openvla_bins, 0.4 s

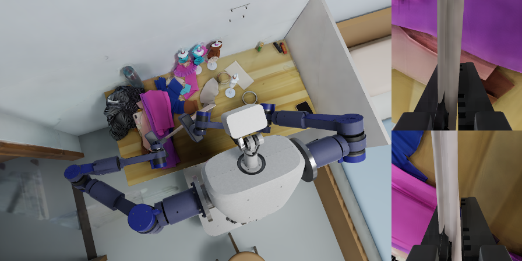R -54 -27 1263, -26 -12 96, 53 81 25, 4. L -209 77 1240, -16 4 99, 55 83 6, 3. Camera 1359, 0 -18 -98

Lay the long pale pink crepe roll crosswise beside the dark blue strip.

135 138 135 128 131 164 0 124 115 136 128 130 164 0
